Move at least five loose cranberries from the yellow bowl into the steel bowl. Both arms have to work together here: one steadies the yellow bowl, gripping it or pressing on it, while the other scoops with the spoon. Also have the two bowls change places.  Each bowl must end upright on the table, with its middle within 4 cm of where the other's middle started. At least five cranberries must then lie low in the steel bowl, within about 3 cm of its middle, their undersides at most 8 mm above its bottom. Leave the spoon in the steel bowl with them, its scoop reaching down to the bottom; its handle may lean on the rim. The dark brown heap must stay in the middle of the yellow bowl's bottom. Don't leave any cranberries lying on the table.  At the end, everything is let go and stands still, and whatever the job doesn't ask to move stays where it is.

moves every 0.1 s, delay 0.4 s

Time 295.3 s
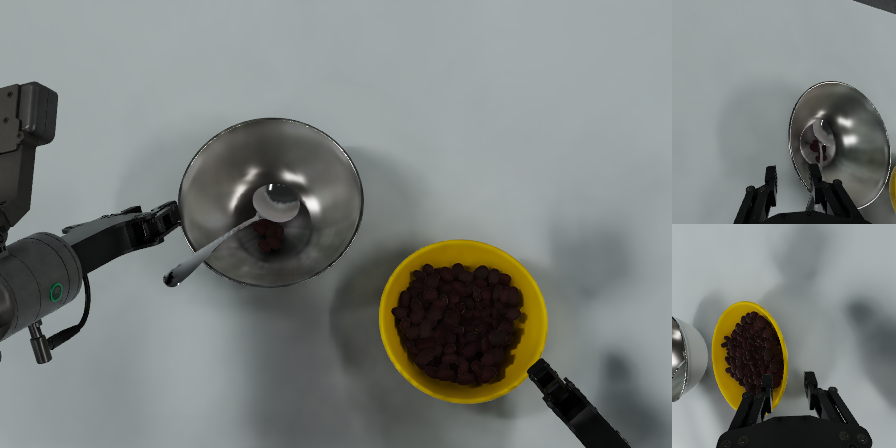C567 R546709300476569568565564458031e620620220 L463701337537571560590457494031e409660225

R500498498
hold
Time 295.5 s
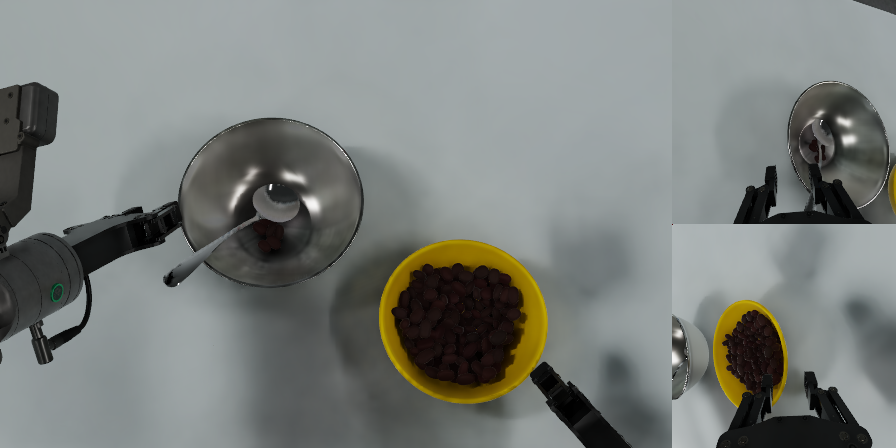C567 R547708299476569568565564458031e621618220 L463702337537571559590457494031e409660226

hold
hold
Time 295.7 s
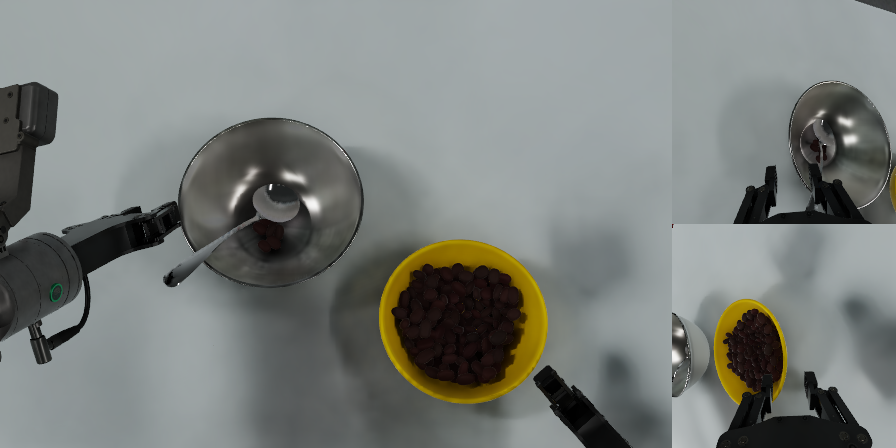C567 R547707299476569568565564458031e621617219 L463702337537571559590457494031e408659226

hold
hold
